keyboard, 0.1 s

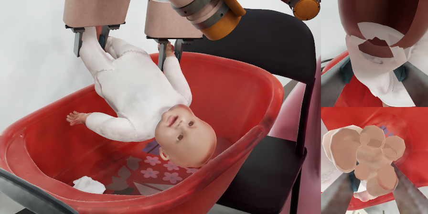R 19 327 1014, -15 99 6, 91 11 41, 31. L -165 280 988, -26 93 27, 82 6 57, 53. Camera 621, 0 40 92, 100 0 0

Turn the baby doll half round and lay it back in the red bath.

R> d6 f8 s10 k2 e6 l1 x31 L> d7 f8 w9 i1 e6 x41
